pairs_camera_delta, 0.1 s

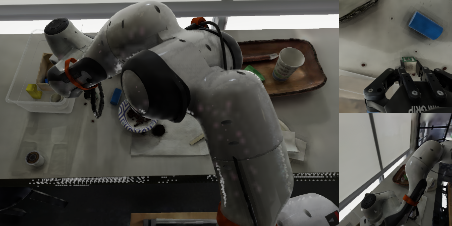R -291 -71 989, 1 46 89, 27 85 -45, 29. Camera 870, -1 -46 -89

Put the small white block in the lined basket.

position x=+1 y=+2 z=+1 rotation rx=-0.4 ry=-0.2 rz=+0.1 grip=-29
